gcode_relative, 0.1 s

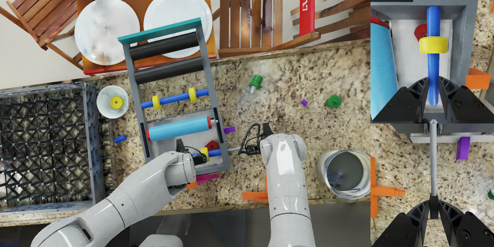R 407 -375 92, 0 0 -100, 98 20 0, 16. L 348 -91 97, 0 -1 -100, -98 -21 0, 22. Camera 476 -204 1101, 0 12 -99, 1 -99 -12

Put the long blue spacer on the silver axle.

T1 G91 G1 X-0.1 Y-1.1 Z-0.1 A-0.1 B-0.1 C-0.1 S0.0
T2 G91 G1 X0.0 Y0.0 Z0.0 A0.0 B0.0 C0.0 S0.0
